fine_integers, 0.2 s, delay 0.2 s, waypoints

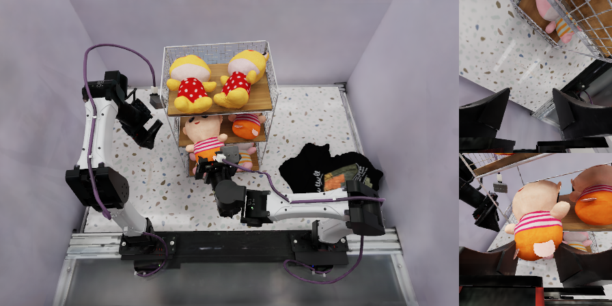R 205 67 305, 97 26 -2, 25 -94 -24, 64. L 316 299 239, 17 -31 -93, -75 -65 9, 88. Camera -150 6 980, 47 0 -88, -1 -100 -1
20548,6699,30467,-20214,-181,-19206,6373,31609,29879,23882,26384,-11751,4182,8826

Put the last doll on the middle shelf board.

26835,7891,30432,-20524,652,-19505,2328,31547,29831,23886,26335,-11823,4251,8860
